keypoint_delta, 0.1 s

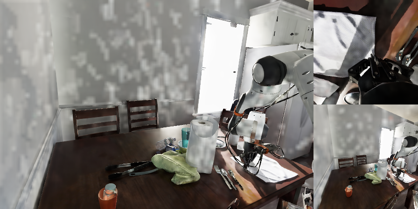R 572 555 872, 0 100 2, -91 1 -41, 9. Camera 587, 1 22 98, 100 -5 0

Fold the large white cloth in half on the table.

R507465500492501490508500497
